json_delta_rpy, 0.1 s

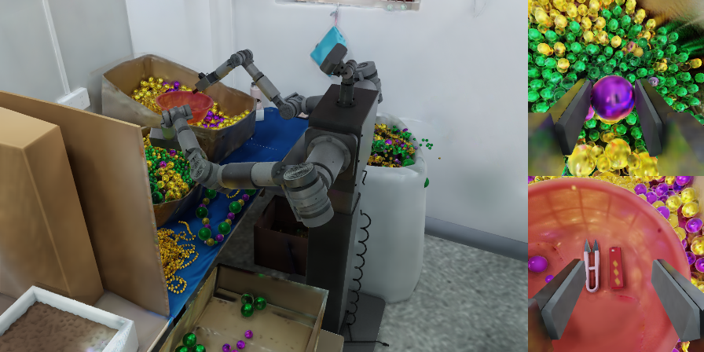R 812 -445 271, 75 -12 -65, -15 -99 0, 44. L 709 -20 189, 30 -49 -82, -93 -34 -14, 28. Camera -299 1453 1258, 31 -76 -56, -93 -38 0

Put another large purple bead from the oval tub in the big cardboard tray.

{"right": {"grip": 0.54}, "left": {"position": {"x": -16.9, "y": 16.8, "z": 0.2}, "rotation": {"roll": 1.8, "pitch": 2.6, "yaw": 3.0}, "grip": 0.28}}
